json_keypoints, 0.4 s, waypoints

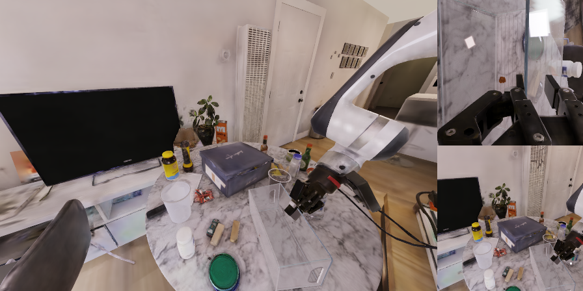R 385 183 154, 26 71 -66, 42 53 74, 30. Camera 331 530 527, 65 -61 -44, -69 -72 -3
{"arm": {"points": [353.5, 98.2, 232.7, 374.2, 170.0, 135.6, 395.0, 196.2, 172.1]}}

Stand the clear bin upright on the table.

{"arm": {"points": [385.8, 138.7, 254.3, 412.4, 217.5, 167.1, 421.0, 228.2, 181.7]}}
